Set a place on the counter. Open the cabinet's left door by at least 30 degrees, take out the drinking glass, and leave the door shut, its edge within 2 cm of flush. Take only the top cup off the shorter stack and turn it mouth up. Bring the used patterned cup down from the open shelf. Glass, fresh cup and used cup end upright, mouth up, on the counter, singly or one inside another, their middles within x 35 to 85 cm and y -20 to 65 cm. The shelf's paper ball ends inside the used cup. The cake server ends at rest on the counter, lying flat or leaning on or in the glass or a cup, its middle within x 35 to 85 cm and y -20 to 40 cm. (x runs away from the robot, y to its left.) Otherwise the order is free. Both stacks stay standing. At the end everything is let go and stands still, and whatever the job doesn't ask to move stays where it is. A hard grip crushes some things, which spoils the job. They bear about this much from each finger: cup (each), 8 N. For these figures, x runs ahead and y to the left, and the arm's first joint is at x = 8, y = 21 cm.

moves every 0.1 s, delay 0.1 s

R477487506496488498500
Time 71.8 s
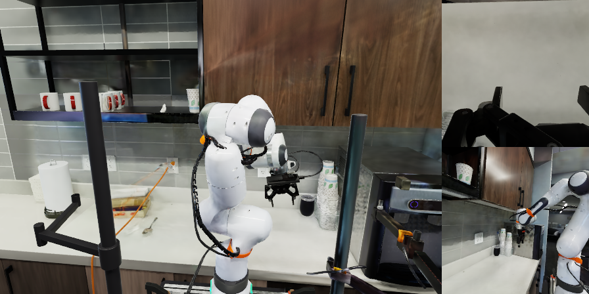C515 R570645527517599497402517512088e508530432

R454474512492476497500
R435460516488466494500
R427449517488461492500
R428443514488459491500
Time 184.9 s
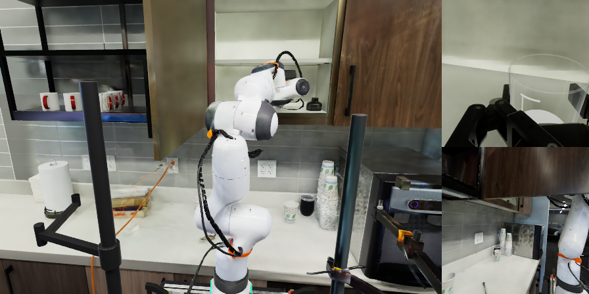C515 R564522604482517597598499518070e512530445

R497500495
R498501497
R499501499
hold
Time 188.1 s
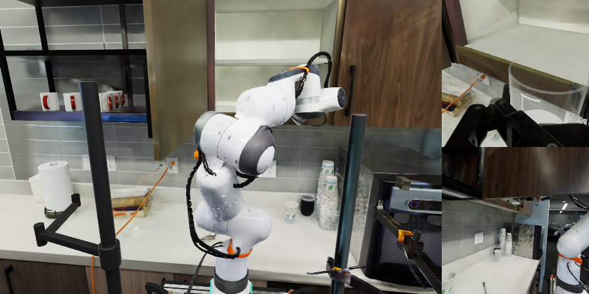C515 R552540549445521581583501556070e505537409

R461584507504487501490
R463581515505488502490
R467578523505490502490
R471578531505491502490
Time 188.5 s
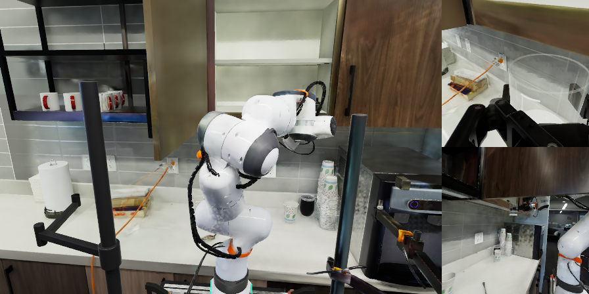C515 R541566551435521573575502566070e509536411

R474578538504493502490
R478580542504494501490
R480581544504495500490
R484584543503495500490
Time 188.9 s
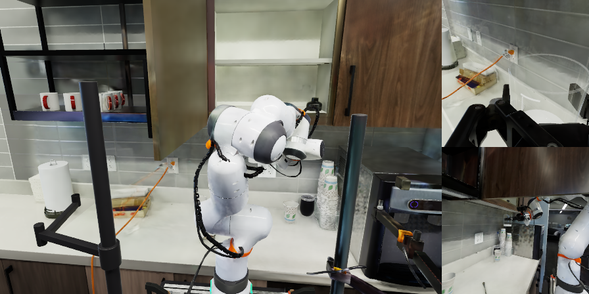C515 R533589560429519568570502572070e515533424

R486586541503495500490
R490588536503495500490
R494588533503494500490
R501589528503494499490
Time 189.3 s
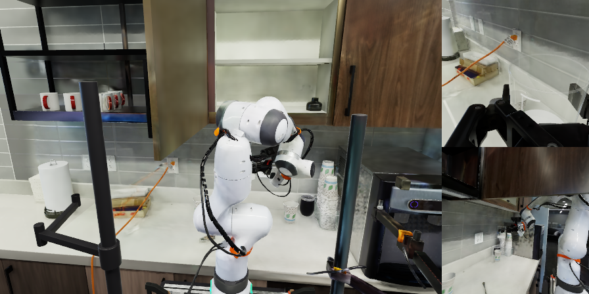C515 R528615569426519564566503575070e520532448

R506591525503494499490
R511593520503494499490
R514594517503494499490
R517595512503495499490
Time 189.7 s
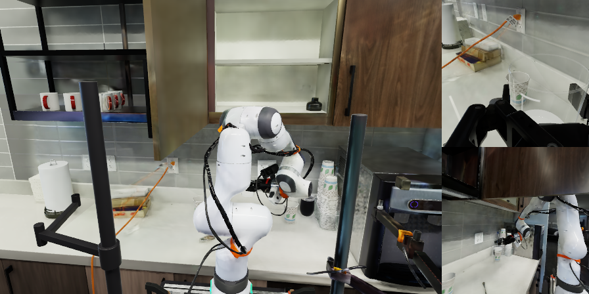C515 R528641573422519560562503579070e523539477

R518595509504495499490
R517595506504495499490
R516594505504496499490
R512585506504497500490
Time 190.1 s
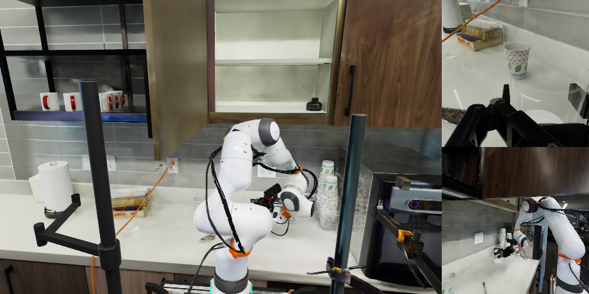C515 R533669573420519557559503581070e529556499

R507576507504498500490
R504555507505498500490
R503538507505498499490
R503521507505499499490
